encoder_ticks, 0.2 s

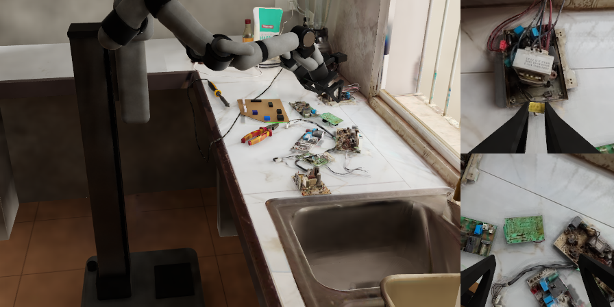R joints -45 20 -29 -76 42 67 -2, 661 -125 120, 45 21 -87, 43 -90 0, 88. L joints -19 -16 3 -76 -8 56 2, 704 110 45, 67 -1 -74, -3 -100 0, 17. Torso joints 703. Base. Camera 80 -1849 814, 13 88 -45, 99 -15 0
1535,2270,1718,1187,2531,2807,2022,88,1827,1864,2084,1188,1954,2685,2075,17,703,0,0,2048

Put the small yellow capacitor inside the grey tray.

1535,2270,1718,1187,2531,2807,2022,89,1807,1860,2102,1241,1948,2657,2071,4,703,0,0,2048
